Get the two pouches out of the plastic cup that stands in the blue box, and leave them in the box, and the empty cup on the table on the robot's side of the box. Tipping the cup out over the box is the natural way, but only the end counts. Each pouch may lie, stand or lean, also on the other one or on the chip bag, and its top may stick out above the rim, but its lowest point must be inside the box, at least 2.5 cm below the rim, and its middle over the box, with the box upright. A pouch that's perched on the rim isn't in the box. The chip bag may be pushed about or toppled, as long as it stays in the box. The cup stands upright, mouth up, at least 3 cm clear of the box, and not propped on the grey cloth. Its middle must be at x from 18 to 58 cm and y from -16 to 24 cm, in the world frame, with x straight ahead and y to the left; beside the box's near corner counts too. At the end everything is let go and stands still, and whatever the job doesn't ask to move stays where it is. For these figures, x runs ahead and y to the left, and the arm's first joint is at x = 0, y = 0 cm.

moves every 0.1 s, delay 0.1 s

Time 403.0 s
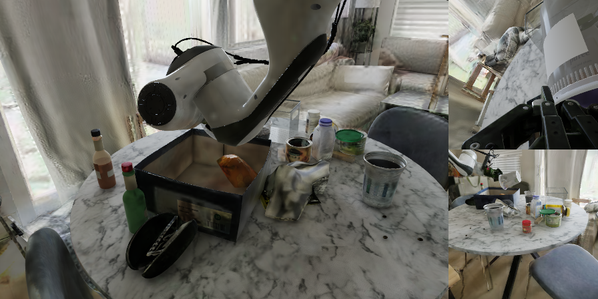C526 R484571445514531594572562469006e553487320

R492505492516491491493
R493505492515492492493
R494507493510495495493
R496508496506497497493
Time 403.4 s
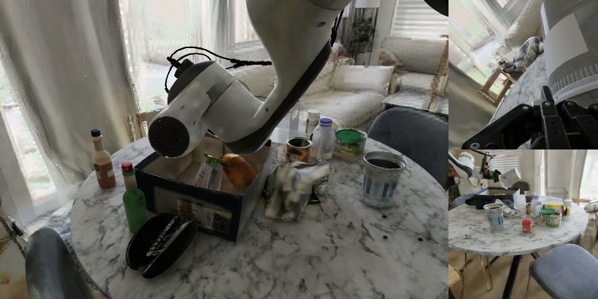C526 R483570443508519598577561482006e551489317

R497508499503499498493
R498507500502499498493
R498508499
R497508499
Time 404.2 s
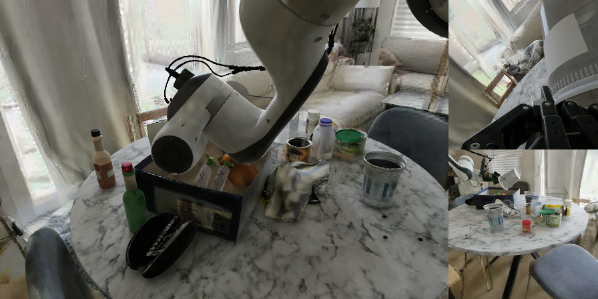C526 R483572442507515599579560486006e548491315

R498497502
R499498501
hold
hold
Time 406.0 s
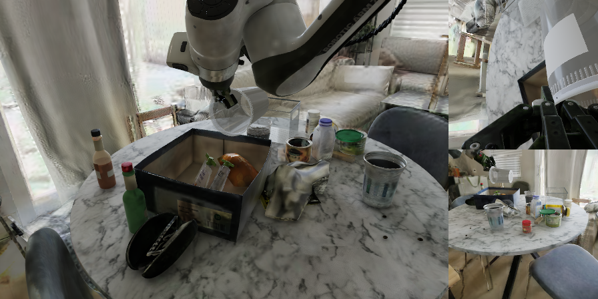C526 R495556427498564577551567446006e582464316

R523495453481498511493
R525494451481498512494
R526493449481498512494
R524494452482498512494
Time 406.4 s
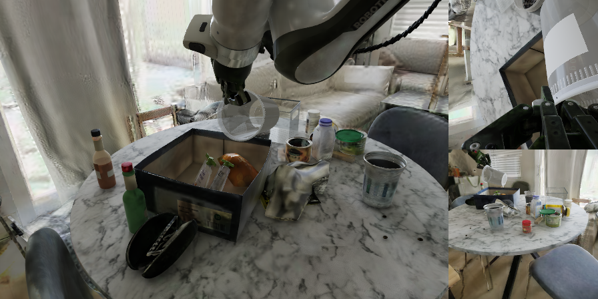C526 R500556418492574567544563436006e593460314

R525495450482498512494
R526496448481498513494
R523496452483498512494
R524498451482498513494
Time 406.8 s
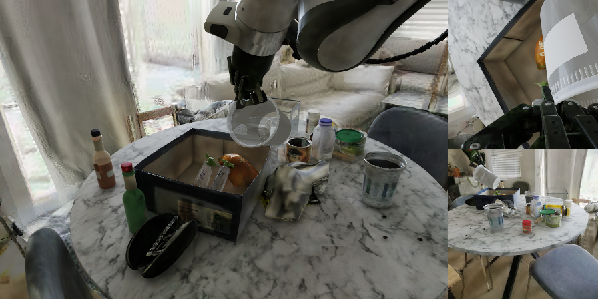C526 R507556405484584552536554424006e607457311

R525499450482499515494
R522500455484498514494
R523502453483498514494
R522505450481498515494
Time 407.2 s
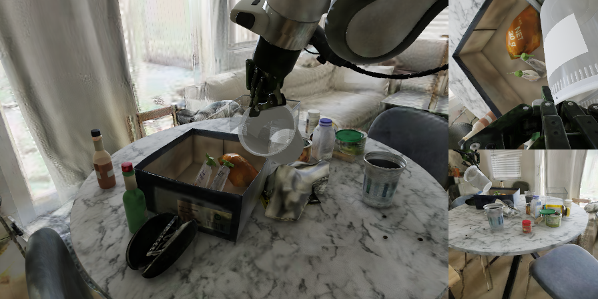C526 R513557395477588541530547417006e617456309

R517504456484498514494
R516507455483498516494
R516510454481499517494
R512508462484499515494
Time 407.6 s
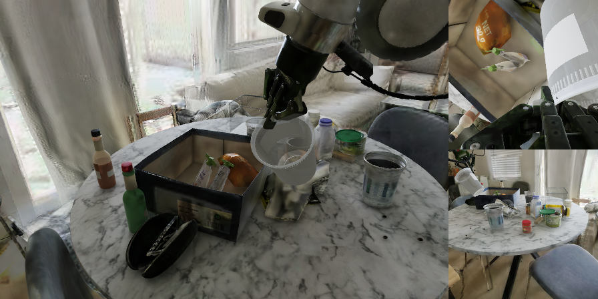C526 R519560385469591527524536410006e629457309

R511512462483499516493
R510516462481499517494
R509524462478499519494
R508529464477499521494
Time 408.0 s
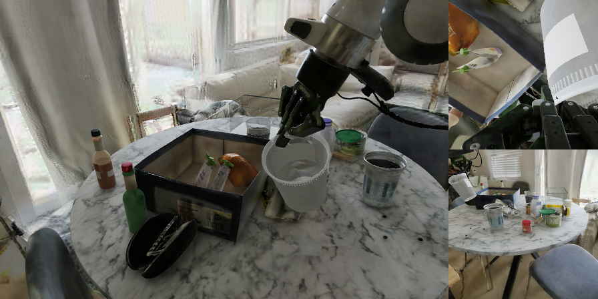C526 R524568375457590510519520404006e640461314

R504534470477500521494
R500537475477500521494
R496526481483500517493
R493523486486500515493
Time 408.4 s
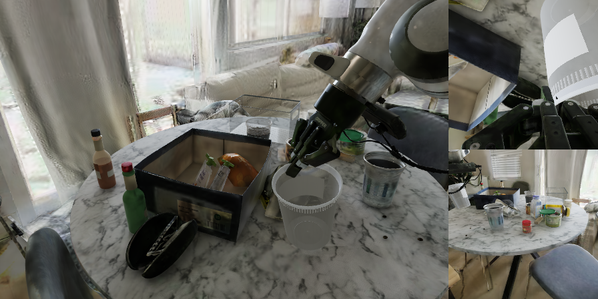C526 R527579370446584494516504401006e648467324

R491519491489500514494
R491520494491501512494
R491518496492501511494
R491514497494501510494
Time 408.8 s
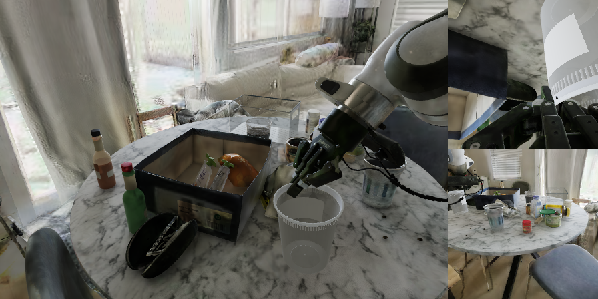C526 R527588367439578485516494401006e651474335

R491507499496501508494
R491505501497501507494
R492504503499501506494
R492505504500501505494
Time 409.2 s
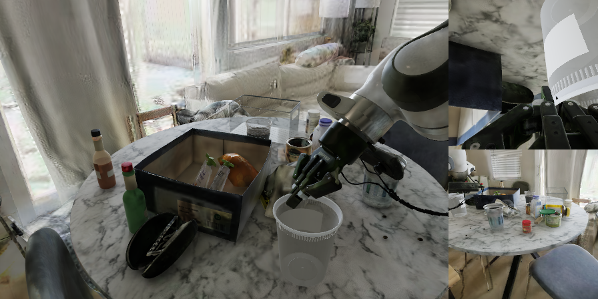C526 R527592366436575482516490402006e653478341

R493505504500501505494
R493503504500501505494
R493503505500501505494
R493503505500501504494
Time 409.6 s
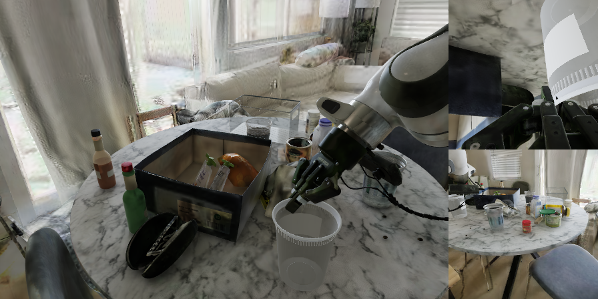C526 R527595366436575482516489402006e652480343

R493501505500501504494
R493499505501500504494
R494499505501501504494
R495499505501501504494
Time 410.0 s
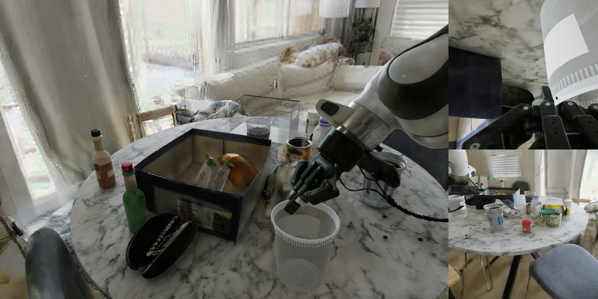C526 R526595366436574481516489402006e652480344

R495499504501501504494
R496499504501501504494
R496499503500500503494
R497499502
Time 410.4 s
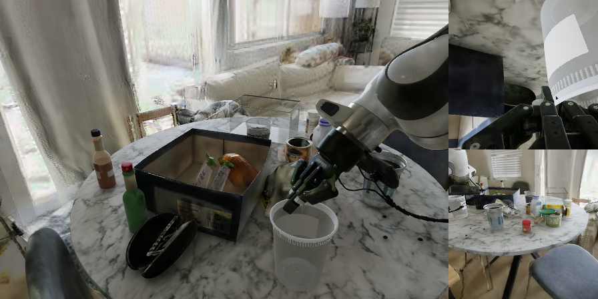C526 R525595366434573482515490402006e652481345

R498499501
hold
hold
hold
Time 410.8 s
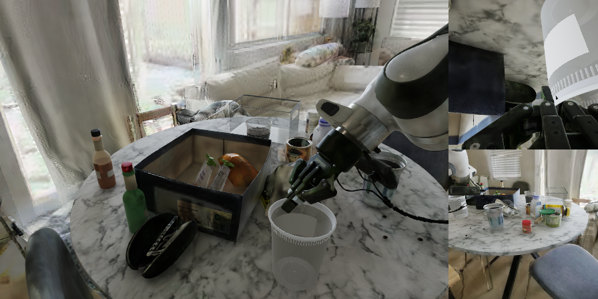C526 R525595367433572482516490402006e653482346

R500500500500500500528
R500499500500500500528
R500489500500500500536
R500478501500501500527
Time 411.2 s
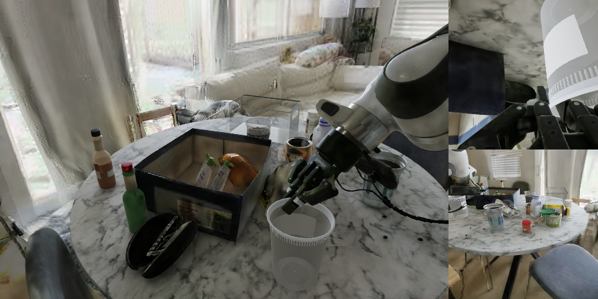C526 R525595367433572482516490402021e653482345

R505459501500501500533
R511444501499501499523
R524438503498501498540
R533439503498501497533
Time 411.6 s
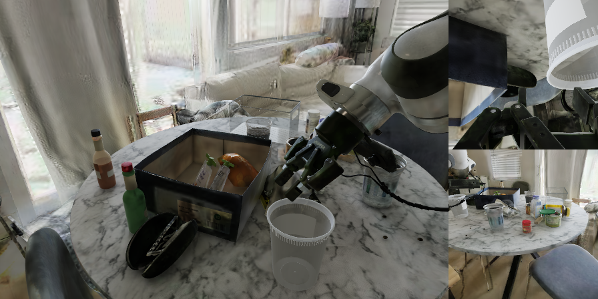C526 R524581369432571483516492402060e658480337

R529459501498501498529
R521477498498501498522
R512492493497500498513
R506500489497499497500
